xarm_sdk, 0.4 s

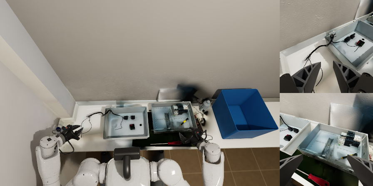R 261 -399 260, 74 34 -58, 40 -92 -2, 89. L 316 354 268, 66 -42 -62, -56 -83 -3, 35. Camera -92 -48 1341, 54 -3 -84, -4 -100 1
right.set_servo_cartesian([260.8, -398.9, 259.9, -178.4, -54.7, 22.5])
right.set_gripper_position(845)
left.set_servo_cartesian([316.2, 353.5, 268.3, -177.5, -51.5, -35.9])
left.set_gripper_position(331)

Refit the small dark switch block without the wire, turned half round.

right.set_gripper_position(844)
left.set_servo_cartesian([371.6, 264.0, 263.0, -177.9, -41.8, -52.6])
left.set_gripper_position(326)
